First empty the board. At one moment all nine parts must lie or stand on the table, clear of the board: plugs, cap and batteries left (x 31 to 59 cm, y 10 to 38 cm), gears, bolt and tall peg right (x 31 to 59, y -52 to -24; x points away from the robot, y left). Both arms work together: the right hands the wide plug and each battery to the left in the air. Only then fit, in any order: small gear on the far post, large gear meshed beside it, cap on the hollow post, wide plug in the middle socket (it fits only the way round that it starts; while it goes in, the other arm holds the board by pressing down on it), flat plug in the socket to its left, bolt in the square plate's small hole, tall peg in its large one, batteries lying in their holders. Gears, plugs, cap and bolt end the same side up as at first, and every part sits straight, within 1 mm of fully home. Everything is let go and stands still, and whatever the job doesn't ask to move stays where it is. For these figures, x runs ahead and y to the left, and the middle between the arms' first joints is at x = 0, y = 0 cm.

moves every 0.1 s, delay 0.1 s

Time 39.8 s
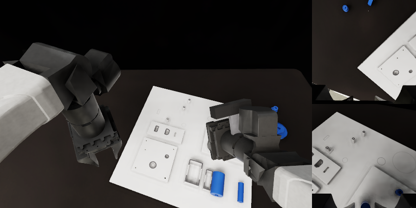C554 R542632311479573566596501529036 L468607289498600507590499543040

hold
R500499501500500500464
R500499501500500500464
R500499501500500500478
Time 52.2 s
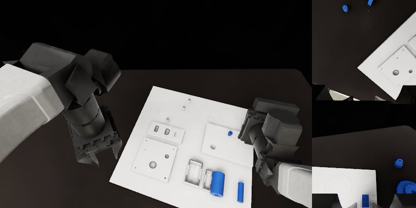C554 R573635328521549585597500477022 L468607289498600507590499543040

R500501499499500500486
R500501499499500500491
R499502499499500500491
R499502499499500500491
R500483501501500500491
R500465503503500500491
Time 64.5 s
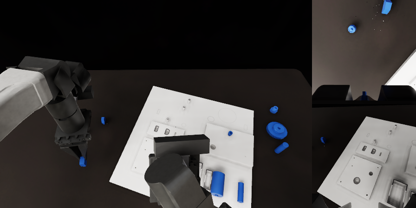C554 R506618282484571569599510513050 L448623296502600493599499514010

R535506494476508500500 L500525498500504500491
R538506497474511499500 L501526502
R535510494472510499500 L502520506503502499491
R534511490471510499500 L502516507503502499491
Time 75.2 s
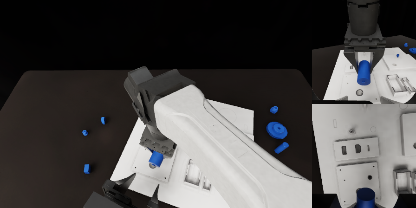C554 R500620298509597521591501460029 L492618282542514590590500457061

L500497500
L501497500
L501498500
hold
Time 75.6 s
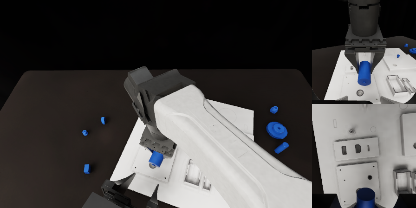C554 R500620298509597521591501460029 L492617282542513590591500458061

hold
L504500507
L507501515
L511501522501500499500
L513502525
L512501519
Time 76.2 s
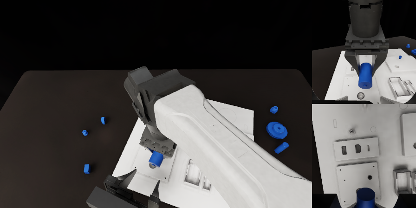C554 R500620298509597521591501460029 L493618285540513591591501459061

L511499516
L512498515501502498500
L511499516
L510501515
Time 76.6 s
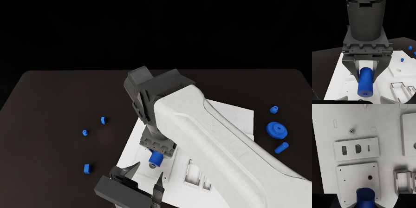C554 R500620298509597521591501460029 L495618290540512591591500459061

L509502513
L509502513
L509502513
L508502512
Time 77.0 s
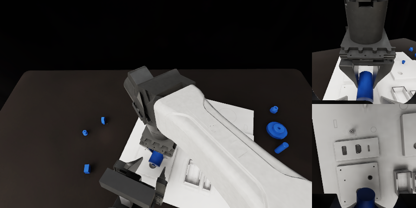C554 R500620298509597521591501460029 L496618293540512591591500459061

L507502510
L506503507
L505503505
L505503505
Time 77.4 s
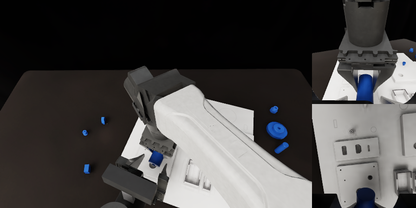C554 R500620298509597521591501460029 L497618294541512591591500459061

L504503505
L504503505
L503502504
L503501502
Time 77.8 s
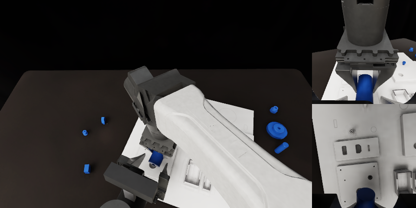C554 R500620298508597521591501460029 L498618295541512590591500459061

L502499501
hold
hold
hold
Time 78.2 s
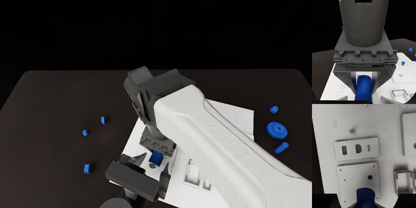C554 R500620298508597521591501460029 L498618295542512590591499458061

hold
L499501500500500500460
L499500500500500500460
L499501500500500500460
L500501499500500500471
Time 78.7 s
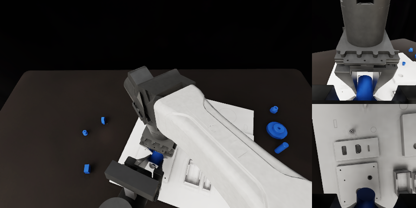C554 R500620298509597521592501460029 L498618296542512590591499458030

L501501499500500500471
L501501499500500500471
hold
hold
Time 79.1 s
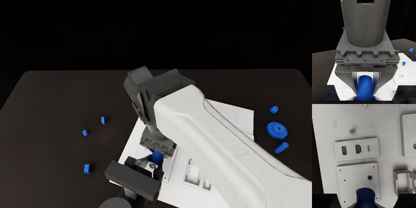C554 R500620298509597521592500460029 L498618296542512590591499458030

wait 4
R500500500500501500526
R500500500500501500526
R500500500500501500525
R501500500500500500506
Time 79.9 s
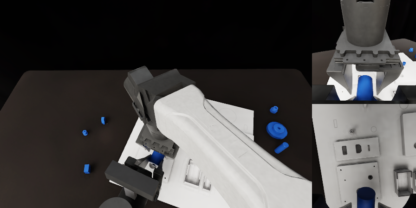C554 R500620298508597521591501459052 L498619296542512590591500458030

hold
hold
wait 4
R500486497
R498473494
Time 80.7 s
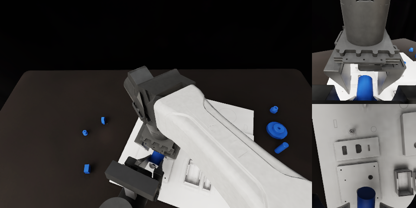C554 R500620298508597521591501459055 L498619296542512590591500458030

R505462488 L494499489
R512458481498499500500 L489500479
R515471478496499498500 L489499479
R526482478496498499500 L482493485501498499490
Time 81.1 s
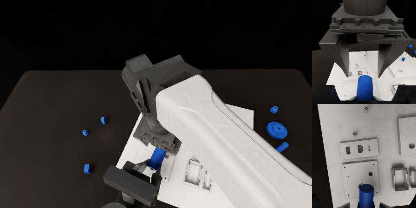C554 R500612297507597522591502459055 L496621292542514589590501457030

R535492480497497500500 L475489494501496498490
R545501480497496501500 L466491495501494498490
R534500489498497501500 L473494497500494499490
R530501493500496502500 L469498500498494500490
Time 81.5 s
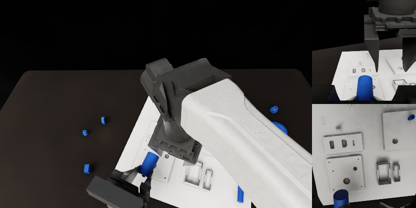C554 R511612291509598515592498460055 L490618289541513590591500459030

R529503494501495503500 L463500503497493500490
R537507487500495503500 L452502504496492501490
R529502491501496502500 L464504502496494501490
R529502494502496502500 L468506500495496502490
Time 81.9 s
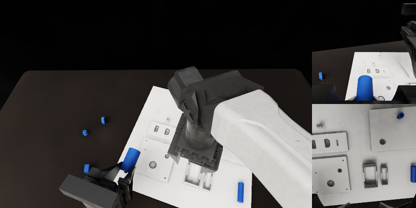C554 R521615288507599512592498461055 L478616291532512594595499468030

R529503494502494503500 L468507499495497502490
R537508489500494503500 L459508500494496502490
R530504491501496502500 L468507499495496502490
R530504492501495501500 L470508498495497502490
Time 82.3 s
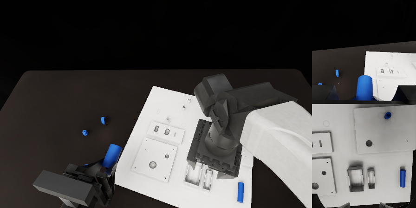C554 R531619285505599510593499463055 L466615293525513596597499475030

R530505492501494502500 L469509497494498503490
R536507488500493502500 L459510499493496503490
R530505491500495501500 L469509498494497502490
R528504491501495501479 L472510497494499503490
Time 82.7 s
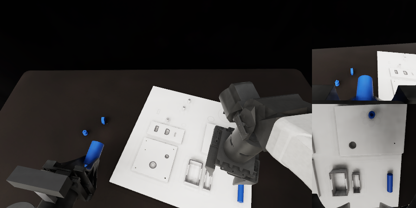C554 R541622283503600508594500465055 L455614294519515597598498482030

R525504492501494501479 L470512496493499503490
R529506489500494502491 L460511498493497503490
R524503492500496501510 L470509497494498502490
R519501493501496500500 L474510496494499502490
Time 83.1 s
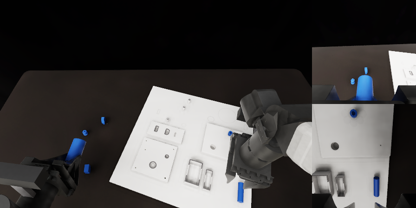C554 R550625280502600506595500468036 L443614295512518598599498488030

R513500494502495501500 L473509497494499502490
R513501493501496501500 L463506499494497502490
R511500494 L473503500496498502490
R507498496 L475501501496499502490
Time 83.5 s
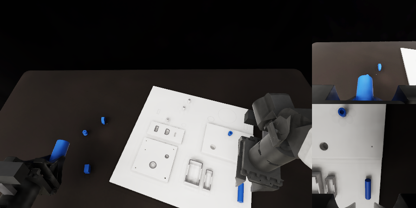C554 R555626279501600505595500470034 L431617295506523597600498494030

R502497496 L474498504497499502490
R501497496 L468498505497498501490
R501497496 L468506505497497501490
R501497496 L475517504496499501490
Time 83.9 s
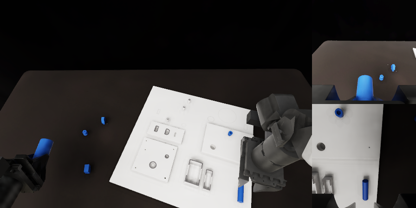C554 R555626279501600506596501471034 L421616296500525597600499500030

R501497498 L486528503497501501490
R501499498 L493526503
L499515503503503501490
L500510502504502501490
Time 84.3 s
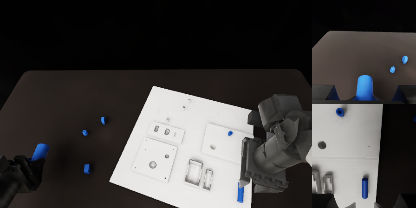C554 R556626278501600507596501472034 L415627296499532595600498502030

L499505504506502502490
L499506503505501502490
L499508500504501501490
L499505500504501501490
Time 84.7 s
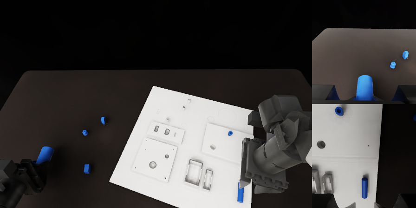C554 R556626278501600506596501472034 L416631297500531595600499500030

L499500502504500501490
L499500501503500501490
L499502500503500501490
L499504499
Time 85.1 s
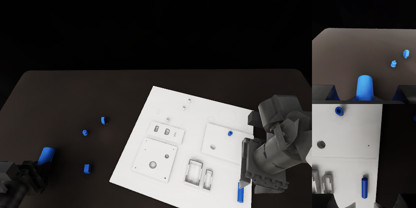C554 R556626278501600506596501472034 L415632297500529596600499500030

L500507498
L500506499
L499503500
L499502499
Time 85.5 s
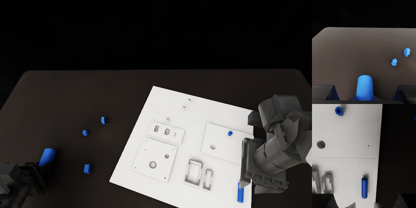C554 R556626278501600506596501472034 L415635297500529596600499500030

L499501498
L500501497
L500501497
L500502497
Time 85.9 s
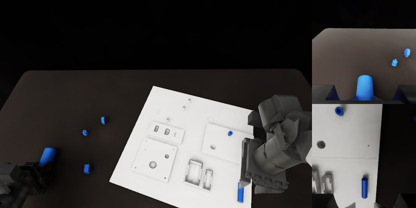C554 R556626278501600506596501472034 L415635297500528596600499500030

L499501498
hold
hold
hold
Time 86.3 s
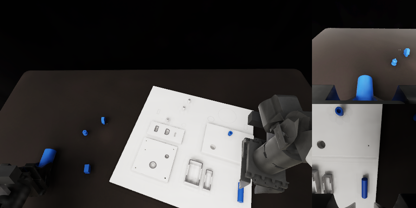C554 R556626278501600506596501472034 L416635297500528596600499500030

R500509501
R501517502
R501517503
R501518505
R501519507
